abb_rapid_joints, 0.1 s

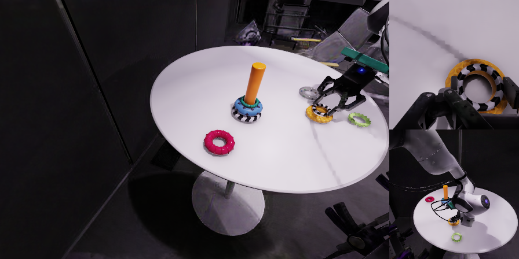R joints -27 43 3 -107 43 123 35, 545 -103 36, 0 65 -76, 100 -1 0, 60. Camera 274 526 464, 62 -29 -73, -42 -91 1
MoveAbsJ [-26.7,42.7,3.3,-106.6,42.8,122.8,34.8], vmax, fine, tool0;
g_MoveTo 59.7;

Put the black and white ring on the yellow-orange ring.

MoveAbsJ [-26.6,42.2,3.2,-107.1,42.5,123.0,34.9], vmax, fine, tool0;
g_MoveTo 41.5;
